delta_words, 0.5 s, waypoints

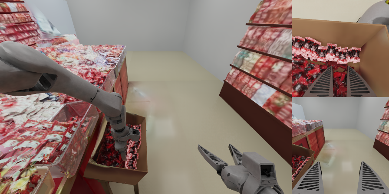R 288 447 293, -1 37 93, 100 -1 2, 119. L -127 681 397, 1 100 1, 9 1 -100, 41. Base. Camera 550, 0 55 83, 100 0 0

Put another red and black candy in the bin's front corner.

L right 21 down 59 near 5 cw 3 tipleft 1 open 1
